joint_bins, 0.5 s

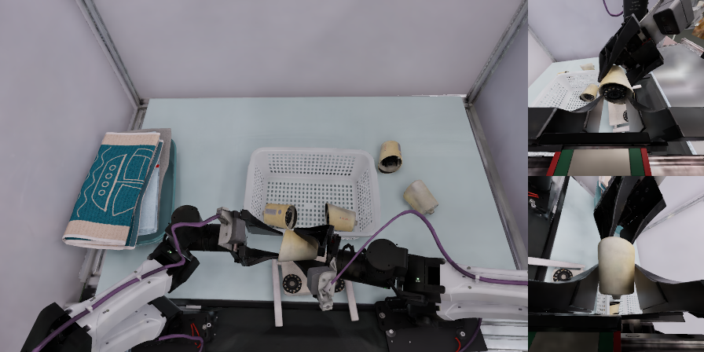R joints 73 41 20 14 2 -49, 117 -18 209, 31 94 -12, 63 -12 77, 64. L joints -39 55 20 34 58 7, 126 27 214, -10 -99 0, -99 10 -13, 45. Camera -171 24 959, 54 3 -84, -5 -100 -6

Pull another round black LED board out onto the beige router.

127 127 128 127 127 128 64 120 138 131 134 120 128 129
